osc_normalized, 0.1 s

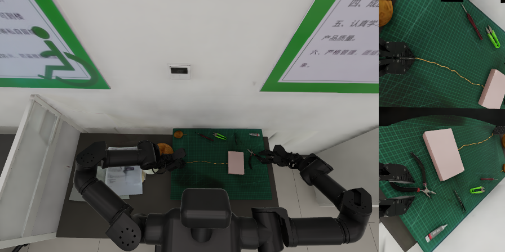R 378 -398 30, 27 50 -83, 88 -48 0, 29. L 324 82 23, 16 -39 -91, -92 -38 0, 0. Camera 71 45 1221, 39 0 -92, 2 -100 1

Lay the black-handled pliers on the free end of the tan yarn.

[0.003, 0.000, -0.010, 0.000, 0.000, 0.000, 0.55, 0.000, 0.000, 0.000, 0.000, 0.000, 0.000, 1.00]
